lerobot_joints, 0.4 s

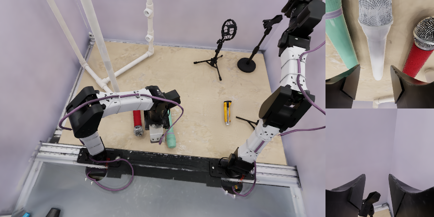R joints -16 113 114 13 -1 0, 595 -463 446, 94 -24 23, -25 -97 1, 45. L joints -56 98 69 -61 0 111, 203 62 68, 0 0 -100, -21 98 0, 56. Camera -161 10 869, 46 3 -89, 9 -100 2
{"right_j1.pos": -15.6, "right_j2.pos": 113.1, "right_j3.pos": 113.9, "right_j4.pos": 13.0, "right_j5.pos": -1.2, "right_j6.pos": -0.4, "right_grip.pos": 50, "left_j1.pos": -56.2, "left_j2.pos": 97.9, "left_j3.pos": 68.9, "left_j4.pos": -60.8, "left_j5.pos": -0.4, "left_j6.pos": 111.1, "left_grip.pos": 62}

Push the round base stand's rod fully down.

{"right_j1.pos": -15.1, "right_j2.pos": 116.6, "right_j3.pos": 117.1, "right_j4.pos": 3.9, "right_j5.pos": -0.3, "right_j6.pos": 0.1, "right_grip.pos": 51, "left_j1.pos": -56.2, "left_j2.pos": 94.8, "left_j3.pos": 78.8, "left_j4.pos": -74.9, "left_j5.pos": 0.1, "left_j6.pos": 111.1, "left_grip.pos": 62}
